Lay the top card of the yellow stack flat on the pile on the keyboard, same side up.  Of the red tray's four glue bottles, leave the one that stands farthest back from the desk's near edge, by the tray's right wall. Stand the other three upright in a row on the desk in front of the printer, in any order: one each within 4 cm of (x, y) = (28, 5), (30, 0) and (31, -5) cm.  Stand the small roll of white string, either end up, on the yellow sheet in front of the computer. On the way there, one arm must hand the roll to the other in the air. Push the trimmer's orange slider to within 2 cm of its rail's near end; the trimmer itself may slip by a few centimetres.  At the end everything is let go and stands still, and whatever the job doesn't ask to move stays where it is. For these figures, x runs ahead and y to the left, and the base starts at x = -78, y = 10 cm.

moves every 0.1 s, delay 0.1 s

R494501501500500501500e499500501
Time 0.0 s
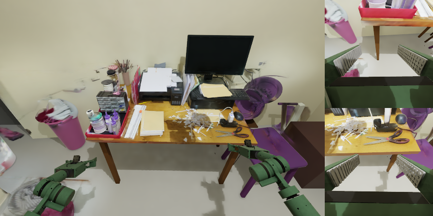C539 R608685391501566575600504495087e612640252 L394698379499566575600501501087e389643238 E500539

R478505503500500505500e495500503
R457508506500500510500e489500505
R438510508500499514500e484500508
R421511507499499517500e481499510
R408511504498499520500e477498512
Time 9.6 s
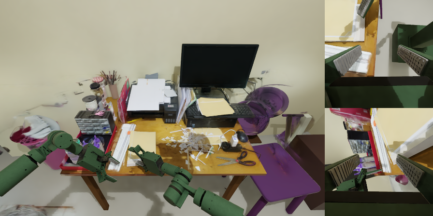C539 R457680376429543555534590473086e568627272 L441691356553585504507500400087e365621284 E500539

B519496499
B519496498
B519496498
B519497498
B519497499
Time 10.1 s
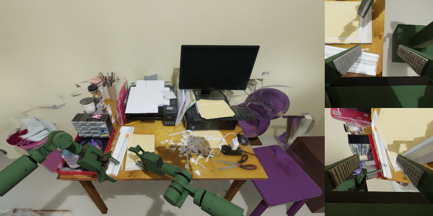C539 R461682374429543555534590473086e573629270 L445693354553585504507500400087e369623282 E500539

B519497499
B519496499
B519496499
B519496499
B519497498
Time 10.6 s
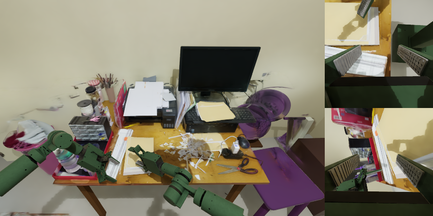C539 R461681377429543556534590473086e572627273 L445692357553585504506500400087e369622285 E500539

B519497498
B519497498
B519497499
B519496499
B519496499
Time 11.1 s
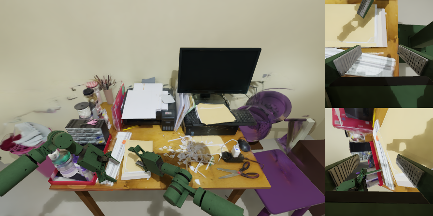C538 R458679377429543555534590473086e570626273 L443691357553585504506500400087e367621285 E500539

B519496499
B519497498
B519497498
B519497498
B519497499
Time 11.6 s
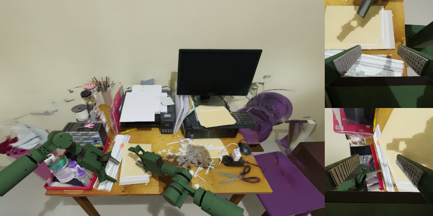C539 R458680372429543555534590474086e571627269 L443691352553585504507500400087e367621280 E500539

B519496499
B519496499
B518496498
B519497498
B519497499
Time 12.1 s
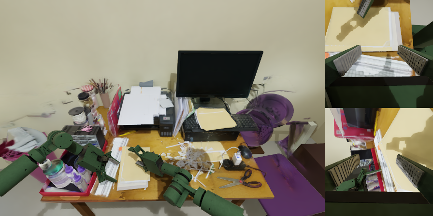C539 R459680378428543555534590474086e572627275 L444692358553585504507500400087e369622285 E500539

B519497499
B519497499
B519496499
B519496498
B519496498
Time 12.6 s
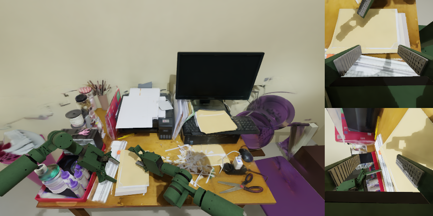C539 R458681373429543556534590473086e570628268 L443693353553585504506500400087e367623281 E500539

B519497498
B514498499
B509498499
hold
hold
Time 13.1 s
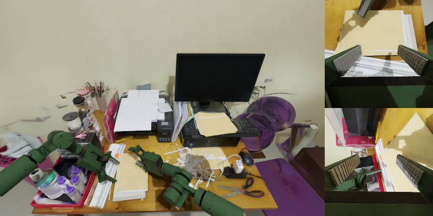C539 R456680374429543556534590473086e567627269 L440692354553585503506500400087e364622282 E500539

hold
hold
L501506500
L503511500499500501500
R500505498 L504513500
R501510496 L504512501
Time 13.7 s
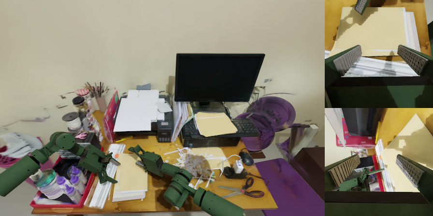C539 R458683370429543556534590473086e570629266 L443697350553585503506500400087e368624279 E500539

R501512495 L502509500
R500511495 L500506499
R500508497 L498504500
R500506499 L497503500
R500505500 L496502500
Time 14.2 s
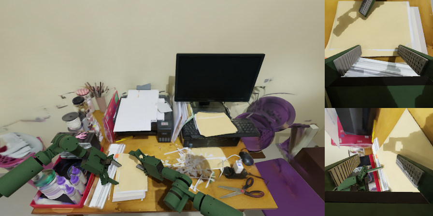C539 R459688368429544556534590473086e569630264 L444701351553585503506500400087e369625279 E500539

R500505500 L496503499
R502503495 L497502499
R505502490 L499501500
R506502489
R505502489
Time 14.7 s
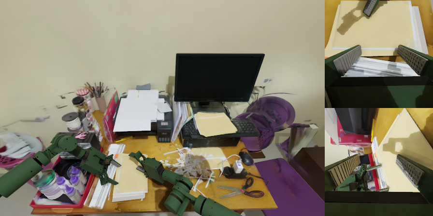C539 R460689365429543556534590474086e570632261 L443701351553585503506500400087e369625279 E500539

R504502488
R503501487e509507491
R502501487e508506491
R502502487
R502502487
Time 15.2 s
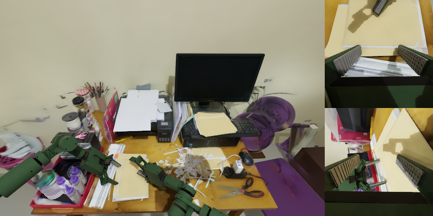C539 R461689358429543556534590474086e573635255 L443701351553585503506500400087e369625279 E500539

R502502487
R501501487
R501501487
R502502487
R502502487
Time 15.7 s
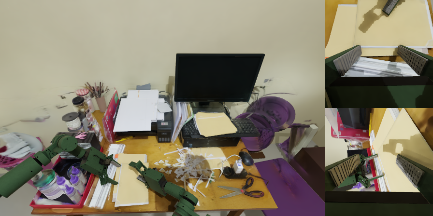C539 R461689352429543556534590474086e574637248 L443701351553585503506500400087e369625279 E500539

R501502488
R501502488
R501501487
R501501487
R501502487
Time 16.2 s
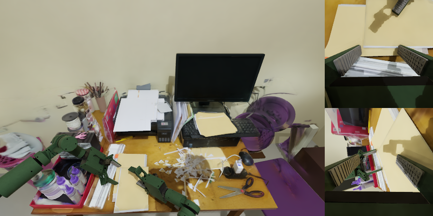C539 R462689345429543556534590474086e575639242 L443701351553585503506500400087e369625279 E500539

R501502487
R501501493
R501501494 L499501500
R501501491
R501502492
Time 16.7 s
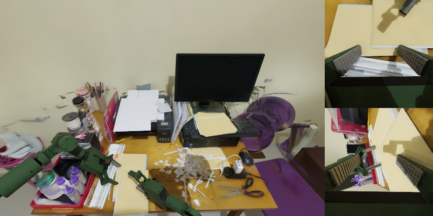C539 R462689340429543556534590474086e575640237 L443701351553585503506500400087e369625279 E500539

R501496496 L501496500
R501490499 L503491500
R500489498500500500477 L502489500500500500470
R500489496500500500477 L500488500500500500470
R500489495500500500463 L500487501500500500460
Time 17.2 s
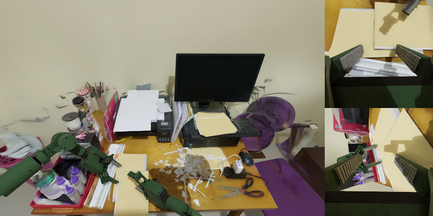C539 R463684338429544556534590473061e576640234 L444697350553585503506499400060e368624279 E500539

R500489495500500500482 L500487501500500500470
R500494497500500500492 L500493501500500500487
hold
hold
hold
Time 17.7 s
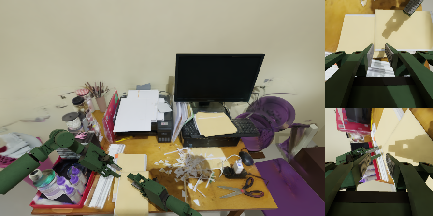C539 R463682336429544556534590473041e577640233 L444693351553585503506500400029e368623280 E500539

hold
R498498499501499500500e502501502
R491494494502496502500e505501505
R484489488504493504500e508502506
R479485482505491506500e512503508
R476483474506489507500e515503511
R476482467507488508500e518503512
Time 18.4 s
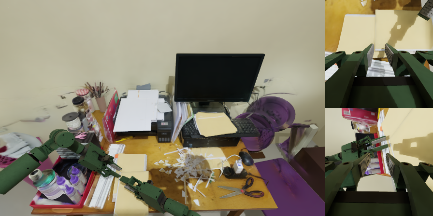C539 R453674328418532548529595485041e582641237 L444693351553585503506500400029e368623280 E500539

R478483462507487510500e520503514
R484487458506487510500e523502516
R492493457505488510500e524501516
R500497459504490510500e525500517
R509502463503492509500e527499518
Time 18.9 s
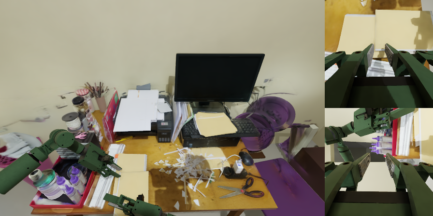C539 R446667305405509530510600501041e594642245 L444693351553585503506500400029e368623280 E500539

R518508469501495508500e527498516
R526516477500498506500e527497514
R533520487499500505500e526496514
R538524494498503503500e525495513
R541527501498505501500e523495511
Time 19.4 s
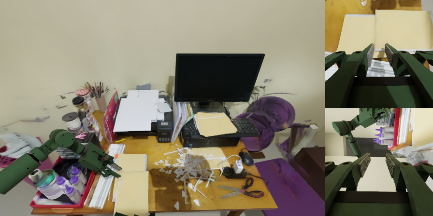C539 R461674294404497528497600501041e608640252 L444693351553585503506500400029e368623280 E500539

R543528507499506500500e521495510
R544527510500508498500e519495509
R541525511500508497500e517495507
R535522510499506498500e513496505
R526515509500505498500e509497503
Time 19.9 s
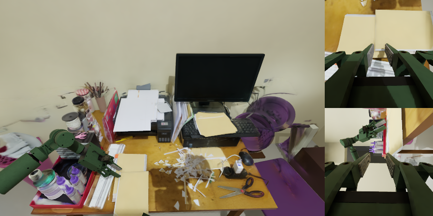C539 R483688299409499540499600500041e618638257 L444693351553585503506500400029e368623280 E500539

R515509505500503499500e505498502
R505503501e501499501
hold
hold
hold
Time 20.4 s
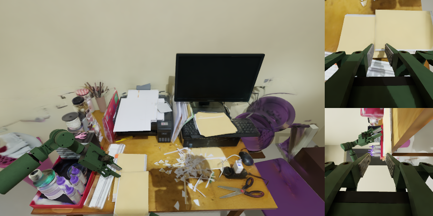C539 R487690301410500543500600500041e619637257 L444693351553585503506500400029e369624280 E500539

hold
L500500502500499500500e501501499
L501499510501496501500e506503500
L502498520502491502500e513506500
L502498528502487501500e519508500
L502497534502484501500e526509501
L501495538502481502500e531510501
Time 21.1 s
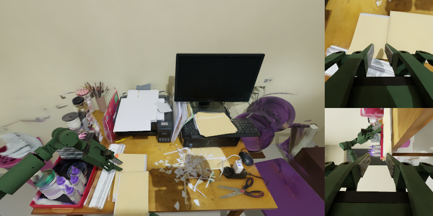C539 R487690301410500543500600500041e619637257 L444693361549586514522503403029e375626280 E500539

L500495538502478501500e534509500
L497495537501476500500e537509498
L495495533500475500500e540507498
L494495528499474499500e540505497
L493497522499475498500e540503496
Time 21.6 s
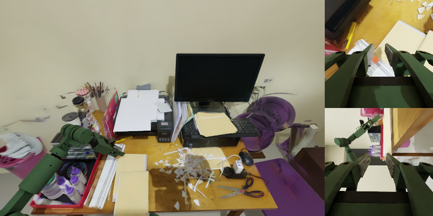C539 R487690301410500543500600500041e619637257 L440689383534587537567505426029e396631279 E500539

L492499516499475499500e539501495
L491501510498476499500e537499495
L492501506497479498500e534497496
L493502502497482499500e528496496
L495502499498486499500e523497495
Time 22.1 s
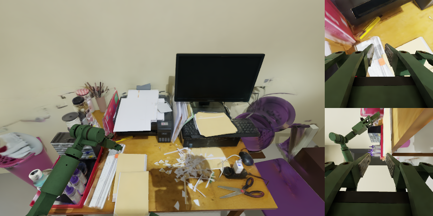C539 R487690301410500543500600500041e619637257 L435690389517588545592501462029e414630277 E500539

L497502498499490499500e517498495
L498501499499494500500e509499497
L500501499e503499499
hold
hold
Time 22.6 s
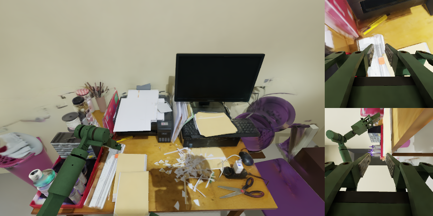C539 R487690301410500543500600500041e618637257 L434690388513588545596500471029e420630275 E500539

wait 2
R499505500 L500505499500500500495
R499510501 L500510498500500500495
R498511500 L499511498500500500495
R498511499 L499511498500500500491
R498511499 L499508494500500500495
R498511500 L498504491500500500491
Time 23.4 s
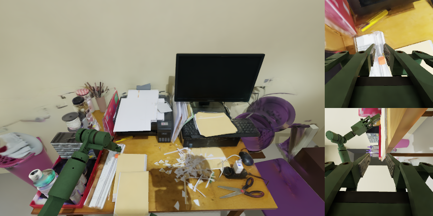C539 R487696301410500543500600500041e614638257 L434695387514588545596500471016e420631273 E500539

R498511500 L498502489500500500492
R497511500 L499501487500500500495
R493506502 L499501487500500500495
R490501503 L499501487500500500495
R489499504 L499501487500501500495
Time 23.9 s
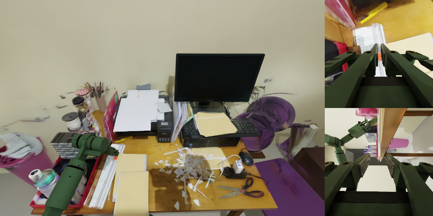C539 R484700302410500543500600500041e608640256 L433696381513588545596500471003e421634268 E500539

R488499505 L499501487
R489499505 L499501487
R489499505 L499501487
R493499503500500500495 L499500487e495506490
R498498501500500500495 L499500488e494506490
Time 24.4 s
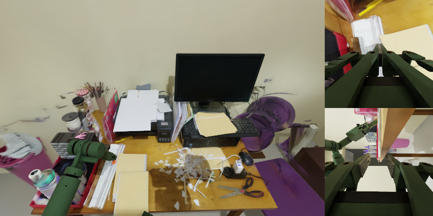C539 R478699304410500543500600500040e602640257 L432695373514588545596500471000e421637261 E500539

R500499500500500500491 L498501488
R500500500500500500491 L498501487
R500500500500500500491 L498501487
R500500500500500500491 L499501487
R500500500500500500491 L499501487
